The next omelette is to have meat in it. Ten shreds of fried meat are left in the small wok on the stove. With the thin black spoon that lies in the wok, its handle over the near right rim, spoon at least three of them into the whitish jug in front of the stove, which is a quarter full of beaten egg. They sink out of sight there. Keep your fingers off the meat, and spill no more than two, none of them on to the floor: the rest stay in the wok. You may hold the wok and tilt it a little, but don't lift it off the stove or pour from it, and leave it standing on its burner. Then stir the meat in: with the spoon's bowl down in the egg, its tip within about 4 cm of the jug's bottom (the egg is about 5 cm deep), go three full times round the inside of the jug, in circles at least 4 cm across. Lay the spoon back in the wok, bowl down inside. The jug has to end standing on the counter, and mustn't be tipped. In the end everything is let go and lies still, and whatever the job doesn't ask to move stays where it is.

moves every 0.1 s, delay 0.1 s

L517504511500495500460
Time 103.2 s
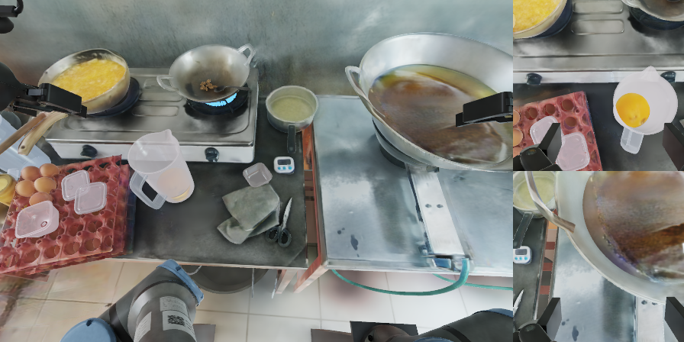C559 R595579320501587550600500498087 L411580331501588548600502495088

L535507522501491500460
L551512531501487500460
L553512533501486500467
L557514536501485500482
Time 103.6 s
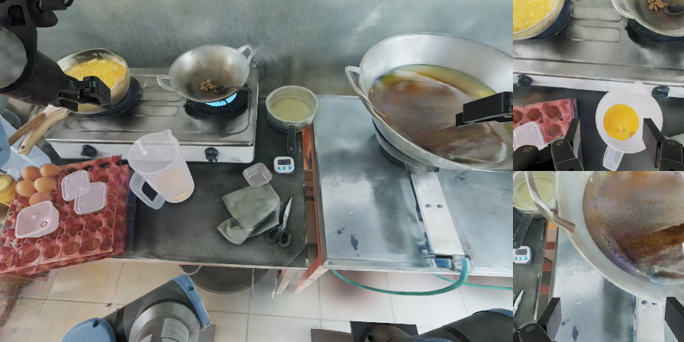C559 R595579320501587550600500498087 L424583339495587549600502507052

L558514537501484500492
L558514538502484501500
L558514538502484501500
L558515539502485500500
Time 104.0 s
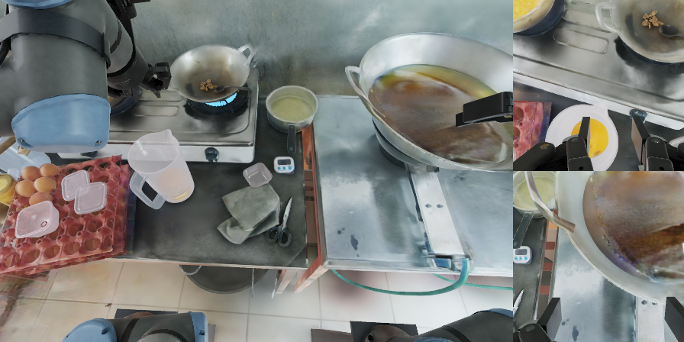C559 R595579320501587550600500498087 L445589353485586548596502527039

L558515539502484500500
L558516539501484500500
L558517539501484501500
L556519540501485500500
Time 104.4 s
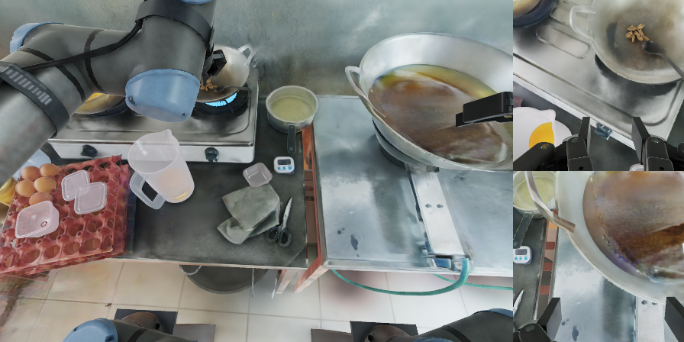C559 R595579320501587550600500498087 L466594367475585546589501546039

L555521540502485500500
L553523541502485500500
L552526541501484501500
L543529539501486501500
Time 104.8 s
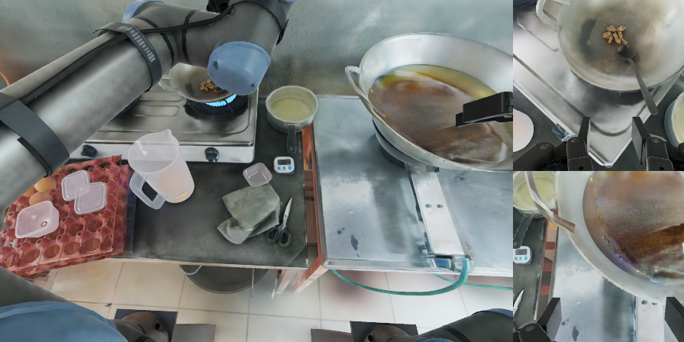C559 R595579320501587550600500498087 L486602382466585542578500562039

L535531536501488501500
L518527527501493500500
L507523519500496500500
L499513508
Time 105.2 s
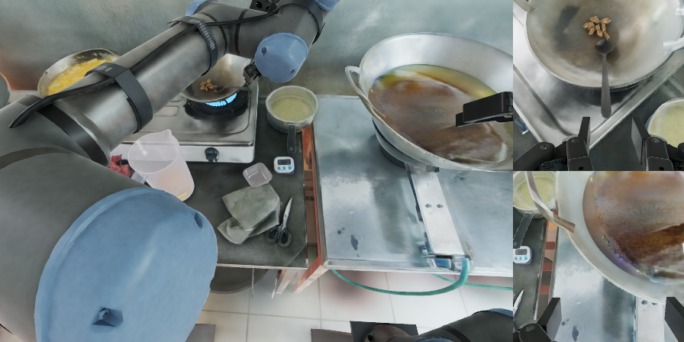C559 R595579320501587550600500498087 L498612394461584538569500572039

L500507504
hold
hold
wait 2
L494510504501500500486
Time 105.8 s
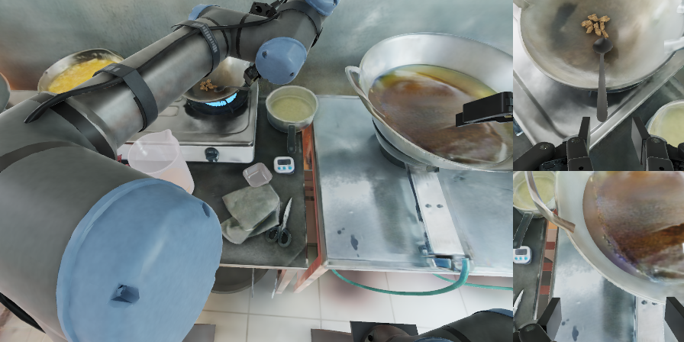C559 R595579320501587550600500498087 L497615396460584537569500573039

L487521507501501501486
L481531510501501501486
L480533512
L485526510
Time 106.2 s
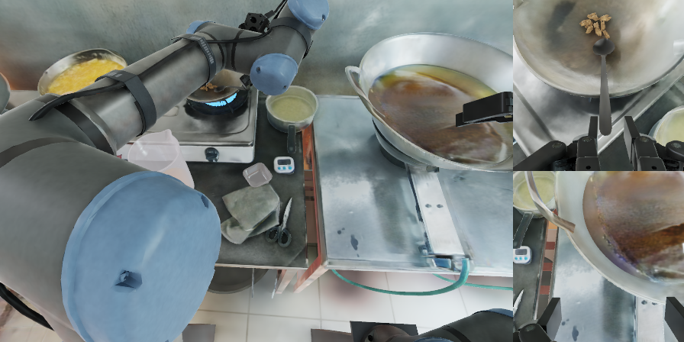C559 R595579320501587550600500498087 L493622398460583539569500572025

L491517507
L498507502500500500475
L499504501500500500475
L500502500500500500475
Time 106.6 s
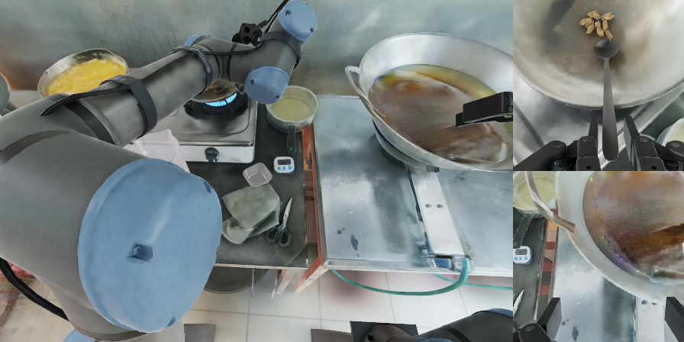C559 R595579320501587550600500498087 L490628401460583539569500572019

L500501500500500500487
L500501499499500500487
L500501499499500500487
hold
hold
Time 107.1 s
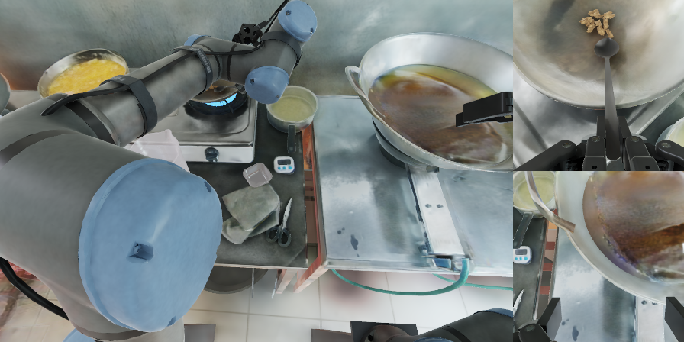C559 R595579320501587550600500498087 L490628400460583538569500572013

hold
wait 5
R487502517500498500460 L497489500501501498490
R474504534499495499460 L495477500501501495490
R462506548499493499460 L484459500502501484490
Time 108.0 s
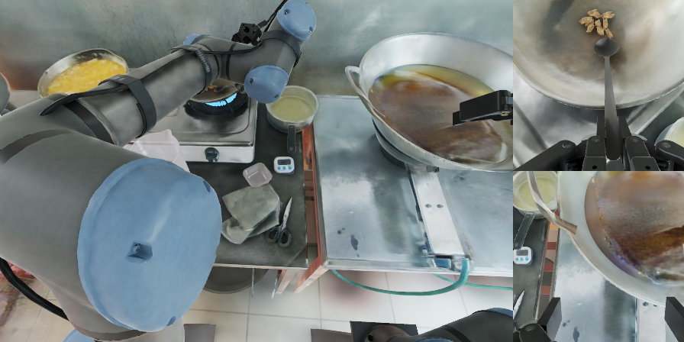C559 R592580323500587550600500499079 L490627401461584538569499572013

R461507550498493499468 L475449500503500475490
R458508553499493499485 L465449500504500469490
R457508554498492499492 L463455499505500468490
R456508555499492498500 L460464499505501468490
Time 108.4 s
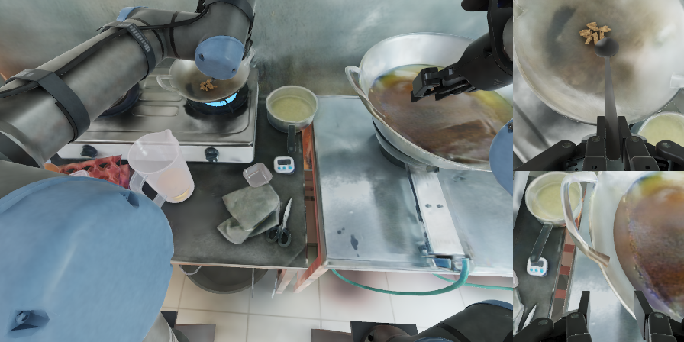C559 R578582342497588548600499508040 L480610401489590541565475572013

R457508555498492499500 L459467498505501468490
R456509555499492499500 L458475498504501468490
R457510555498492499500 L457478498504500467490
R456511555499492498500 L457485499504501467490
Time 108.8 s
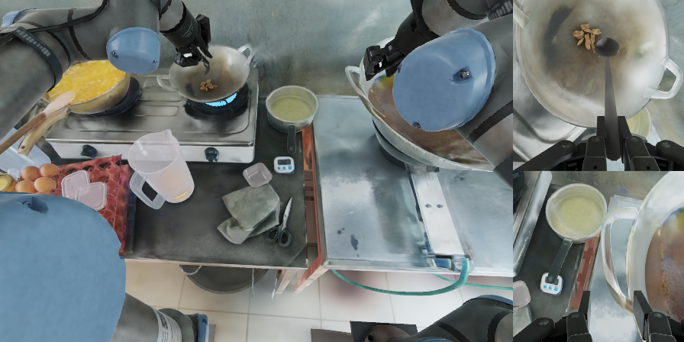C559 R562585362494589546598498519039 L465600400527585546549447569013

R456511555499493499500 L457488499505501468490
R456511554499493499500 L460493499504501470490
R456511554498493499500 L462496498504500471490
R456512555498493499500 L469500499503500475490
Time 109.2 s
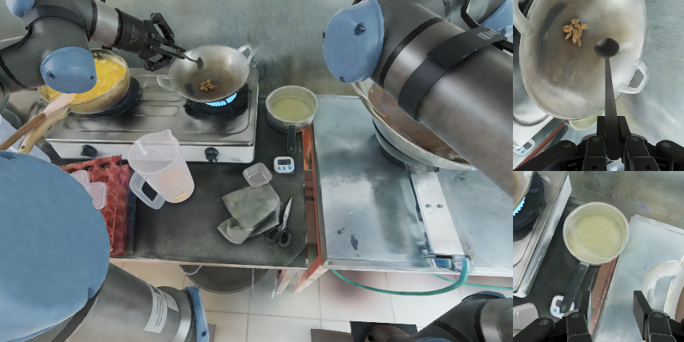C559 R546589382491589544596496528039 L450596400558564550523428565013

R456514554498493499500 L473504499503500478490
R457515554499493499500 L486503500501501488490
R456516553499493499500 L494502500501500495490
R456517553499494499500
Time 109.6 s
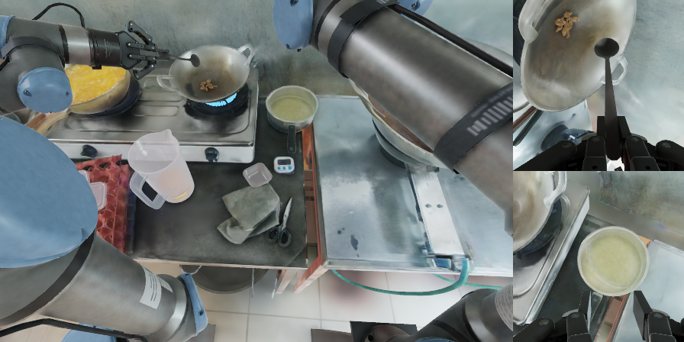C559 R529594402488590541593496536039 L441597400572547551506423563013

R456518553499494499500
R457520552499495499500
R457522552499495499500
R460523547499496499500
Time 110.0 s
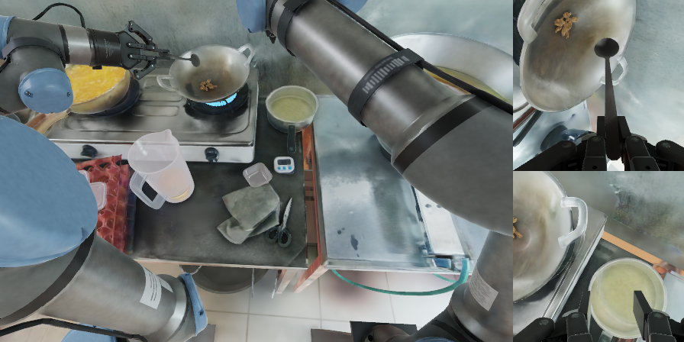C559 R514600422486591540590495543039 L441597400572547552505423563013

R463524543499497499500
R472521531
R478518524
R489510511
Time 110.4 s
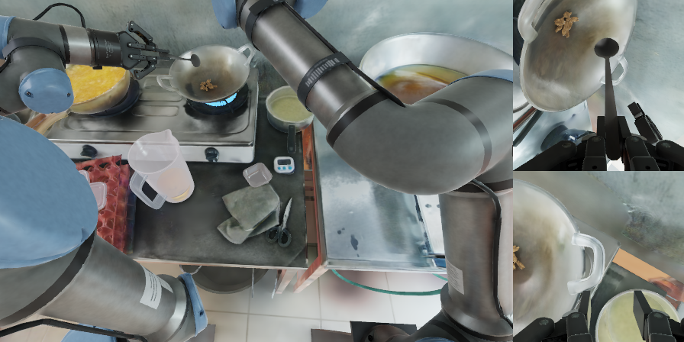C559 R501607436486591538589495546039 L441597400572547552505423563013

R495505505
hold
hold
hold
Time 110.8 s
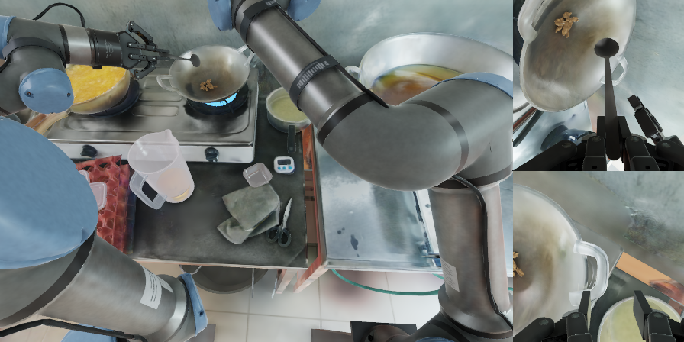C559 R499609438486591538589495546039 L441597400571547552506423563013

R494510508
R489520515
R486534521500500500492
R487540521500500500492
R491533516500500500492
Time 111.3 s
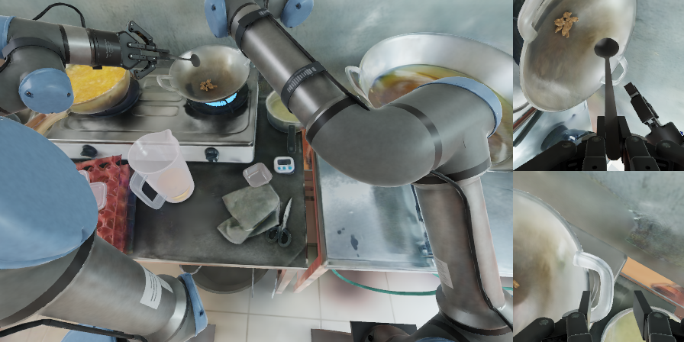C559 R496617443486591538589495546036 L441597400571547552506423563013

R495521510
R498508504500500500469
R499504502500500500469
R500501501500500500469
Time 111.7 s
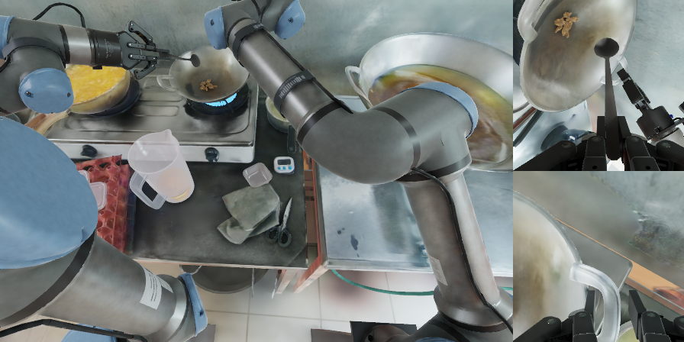C559 R494624447486591538589495546023 L441597400571547552506423563013

R500502500500500500485
R500502500500500500490
R500502500500500500490
R500500500499500500490
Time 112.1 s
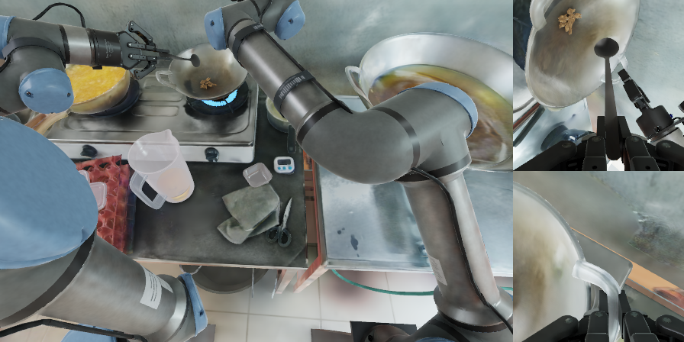C559 R494624447486591539589495546010 L441597400571547552506423563013

hold
hold
hold
hold
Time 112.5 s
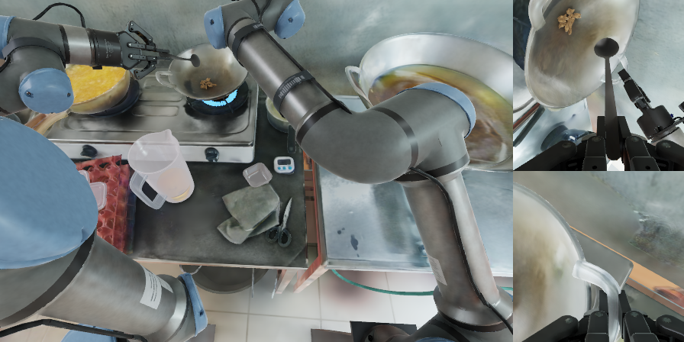C559 R493624447486591538589495546010 L441597400571547552506423563013

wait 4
L505512501499501497490
L510524502498501494490
L515544504498502490490
L517555506497501488490
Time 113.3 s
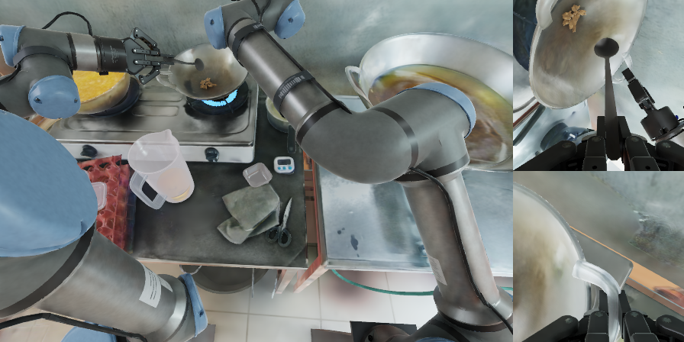C559 R494624447486591538589495546010 L443602400574545550503423564013

L512551505498501490490
L506538503498501494490
L501520501
L500512500
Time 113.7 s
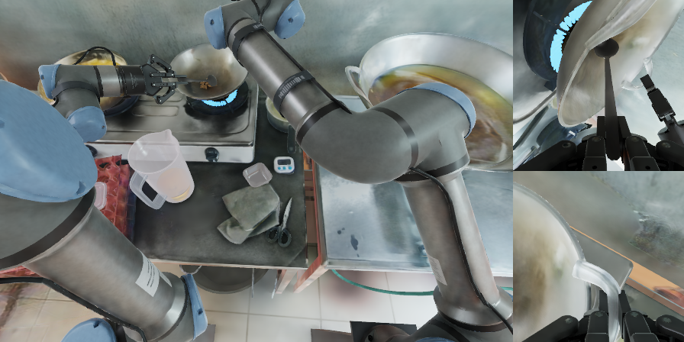C559 R494624447486591538589495546010 L447619402579538548496425566013

L500504500
L500503500
hold
hold
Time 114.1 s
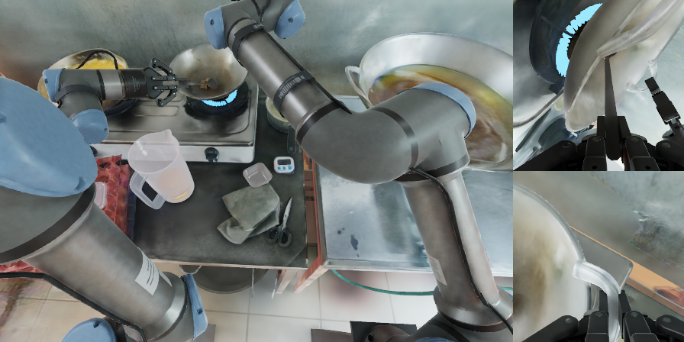C559 R494624447486591538589495546010 L447620402579538548496425566013

L497501501501499501490
L494502501503499503490
L489503500505498506490
L486504500506498508490
R501501500 L484500500508498512490
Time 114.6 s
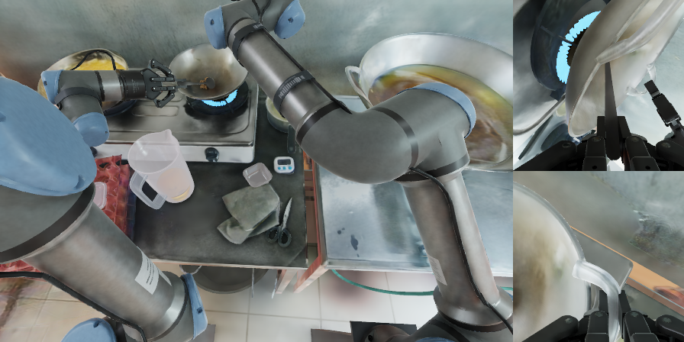C559 R494624447486591538589495546010 L445621402576540551499422562013

R502501500501500501490 L483497501508499516490
R503502499501500503490 L484490501508500521490
R503501498501500504490 L486486501508500523490
R503500498501500504490 L492486499510500525490
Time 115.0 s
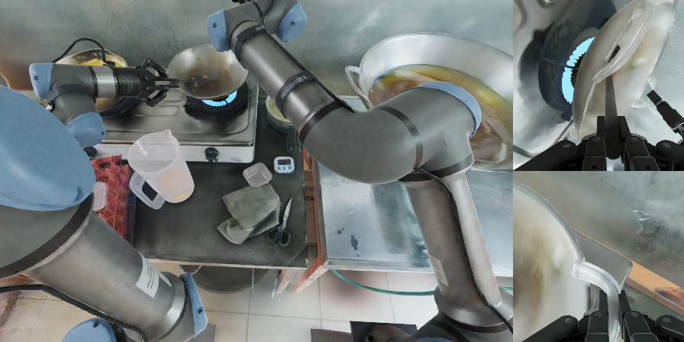C559 R494625447484591538589497546010 L440620402566550556516418554013

R503499499502500504490 L496489497511499525490
R503499499502500505490 L501494494513499526490
R504500499502500505490 L503496493515499526490
R504500499502500505490 L504498493516500526490
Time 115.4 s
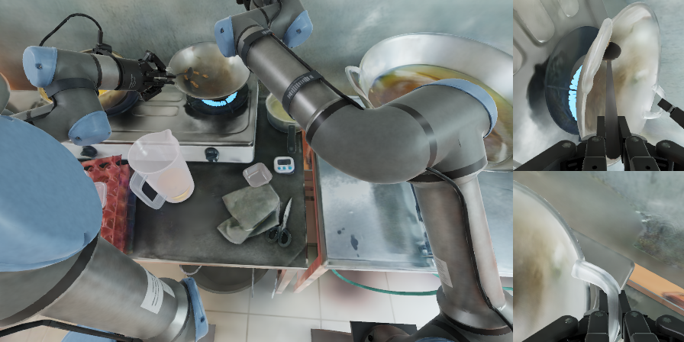C559 R495627446479589540589501546010 L438616401548559565542420542013

R504499498502500505490 L503498493516501526490
R504500499502500505490 L502497494515502526490
R504500499502500505490 L502497494515502526490
R504500499502500505490 L503496496510501518490
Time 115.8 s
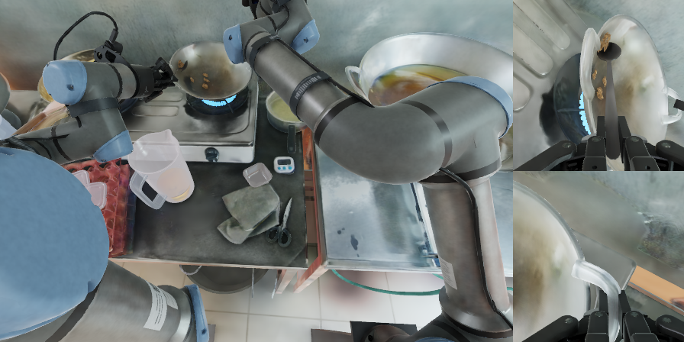C559 R497628446473587542589505546010 L440616398529558576568432526013

R504500498502500505490 L504497497505500511490
R504500498502500505490 L504496499501500506490
R504500499503500506490 L504496498501500506490
R503498499502500504490 L503497499501500503490
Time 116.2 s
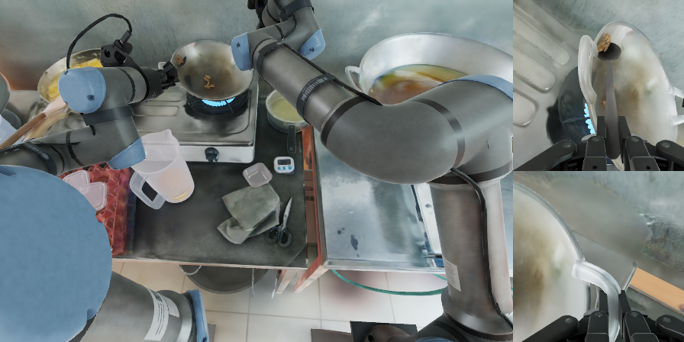C559 R498629445468584543588510546010 L441615397521557580578441521013

R501497500
R500496500
R500496500
R500496500
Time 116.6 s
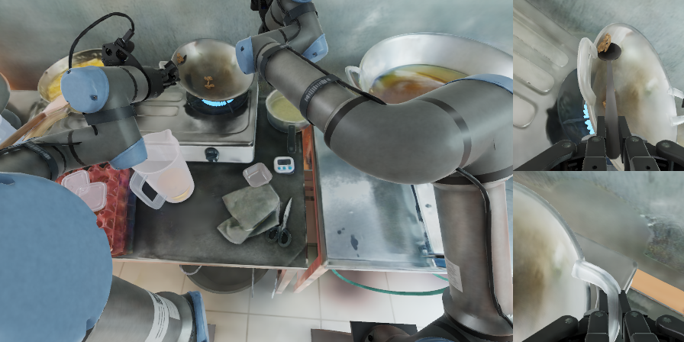C559 R499630445466583544588512546010 L442614397520556580579442521013

R500496500
R500497500
R500498500
hold
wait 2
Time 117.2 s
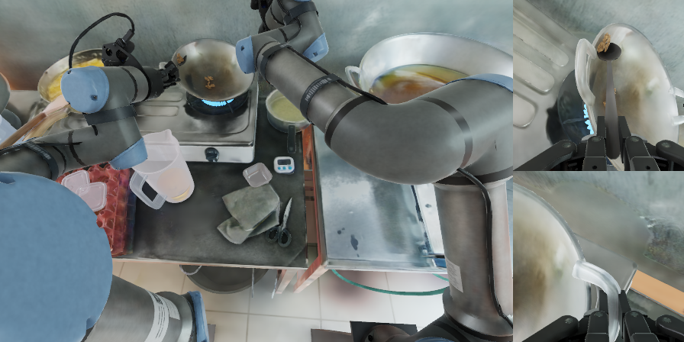C559 R499629445466583545588512546010 L442614397520556580579442521013

L500498501498502510490
L500495502496503520490
L501498502497506534490
L501503500500507541490
L501510499502509545490
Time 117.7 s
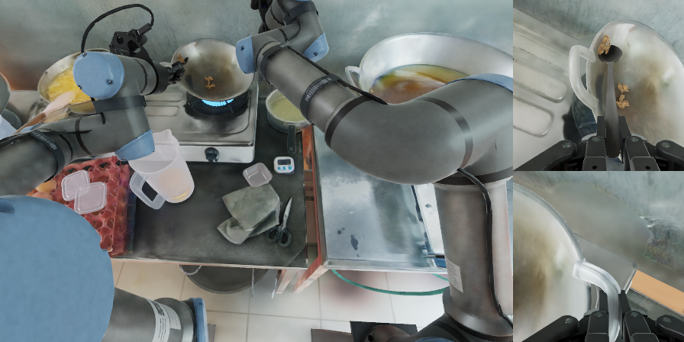C559 R499629445466583545588512546010 L442614397507563577593468518013

L499510500502509545490
L498509500500507538490
L498506500499505531490
L498504501499504526490
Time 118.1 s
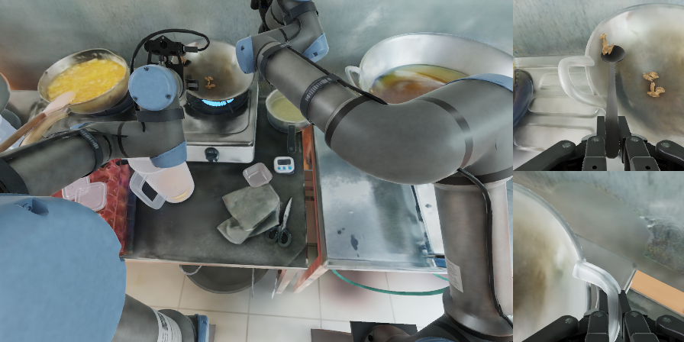C559 R499629445466583545588512546010 L442618397482559579598520508013

L498503502499504525490
L495497500500506512490
L493491498500508498490
L487481494500514485490
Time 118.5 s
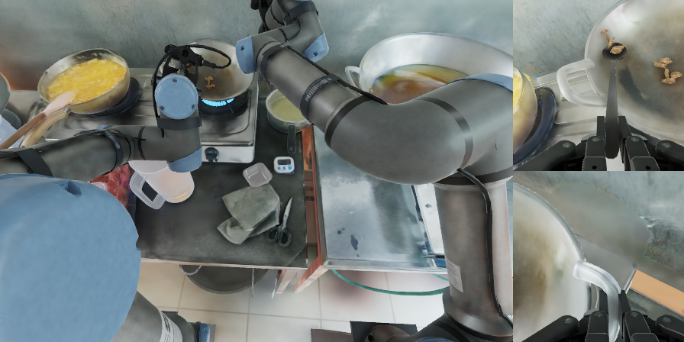C559 R499629445466583545588512546010 L441618397474554580591542501013

L484476491500518481490
R499499500499500499490 L477470476500520479490
R498498501499500498490 L474469464500519481490
R496496502499500495490 L473473447499516488490
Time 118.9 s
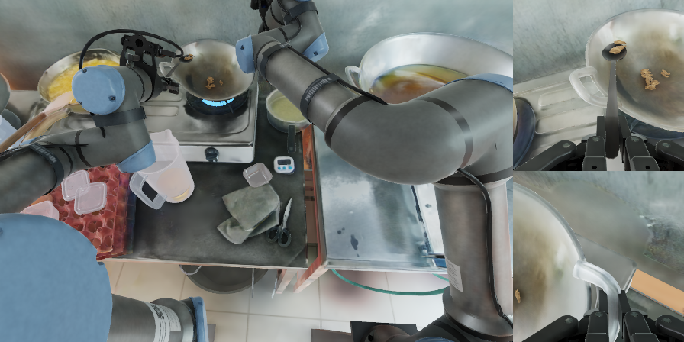C559 R499628445466583544588511546010 L434610392505558582596519480013

R494497502498500493490 L474479439499514493490
R493496502497500492490 L476485432498513498490
R493497502497500492490 L476486432498512500490
R493497503497500491490 L478491436499512501490
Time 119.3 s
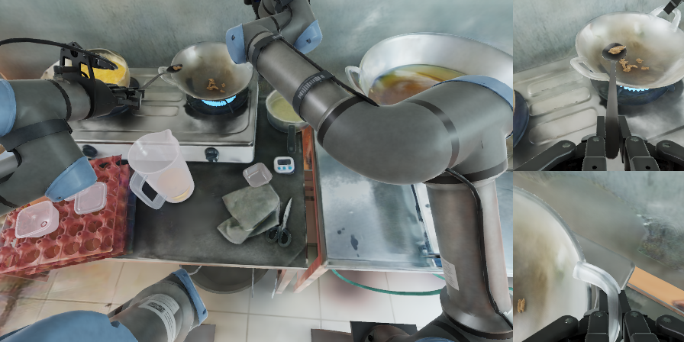C559 R497626446474587542589505546010 L425603369525558577592510462013

R492497503497500491490 L479493439499511501490
R493498503497500492490 L480499446500511501490
R494499502498500494490 L481500449500511501490
R496501501499500496490 L480506452500513501490
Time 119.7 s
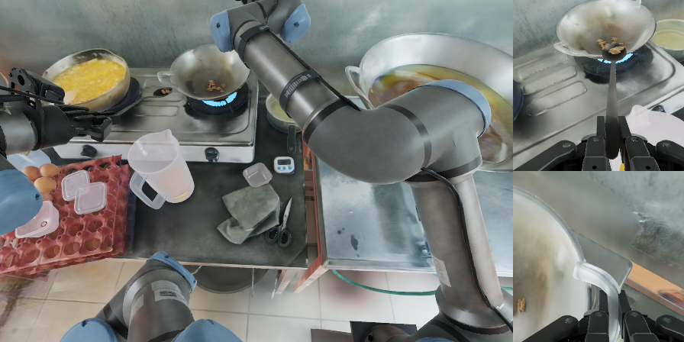C559 R495624447483590539589497545010 L417602347536560571586509449013

R497502501 L479509451500514501490
R498503501 L478515454500515501490
R498503501 L478519455501515500490
R499503500 L482519465501513500490
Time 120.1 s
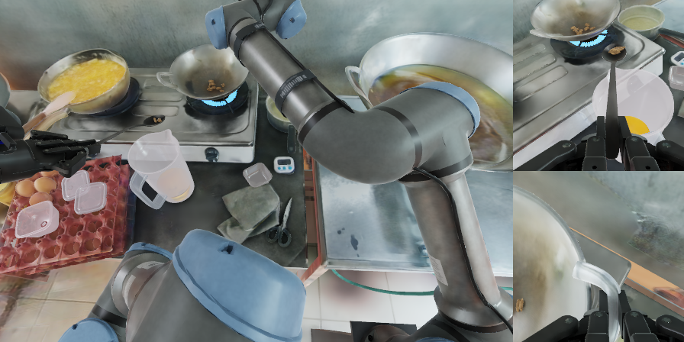C559 R494624447485591539589495545010 L410607329548560564575510435013

R499503500 L486516473501511500490
R499502500 L493508487500506500490
L497503495
hold
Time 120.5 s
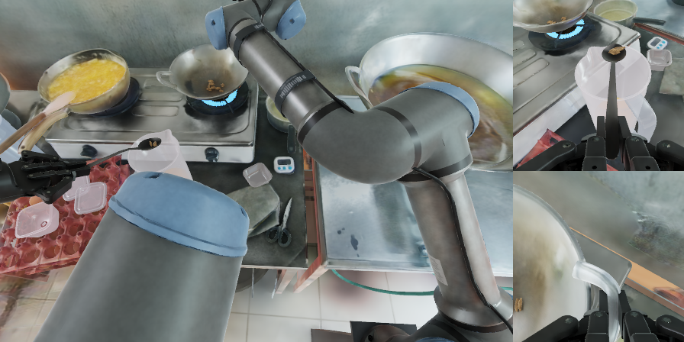C559 R494624447485591539589495545010 L405612321555559558567510426013

hold
hold
hold
L503500500497497504490
L506501500495495507490
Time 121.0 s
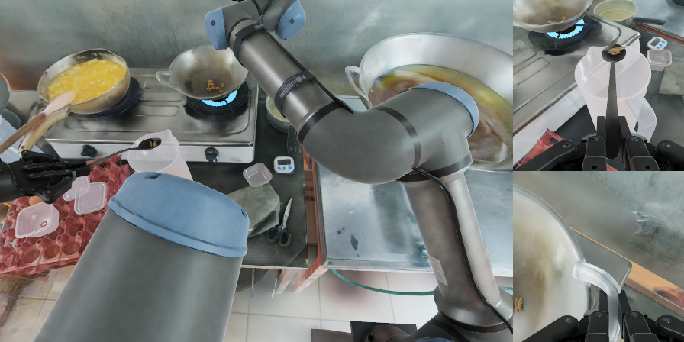C559 R494624447485591539589495545010 L405612321555560558567510427013

L513503501489491513490
L517504502486489517490
L522504506481489520490
L523505509479490520490
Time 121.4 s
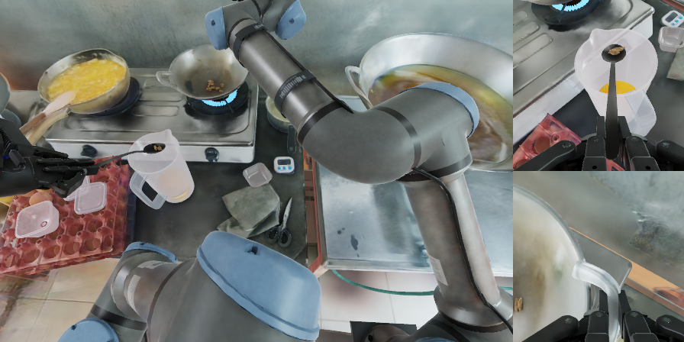C559 R494624447485591539589495545010 L410613322537576554573512433013

L524506514477490519490
L523507516477490518490
L522506520476491517490
L522505522476491517490
